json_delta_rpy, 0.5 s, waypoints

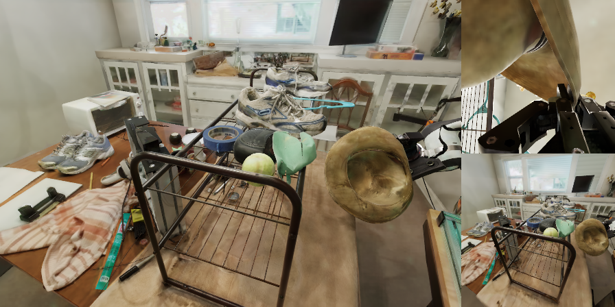R 272 -298 260, 45 70 56, -66 -15 73, 8. Camera 378 535 602, 46 -72 -52, -85 -53 -1

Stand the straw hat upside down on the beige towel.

{"arm": {"position": {"x": 80.5, "y": -32.6, "z": -86.9}, "rotation": {"roll": 26.5, "pitch": 34.6, "yaw": 3.5}, "grip": 0.00}}
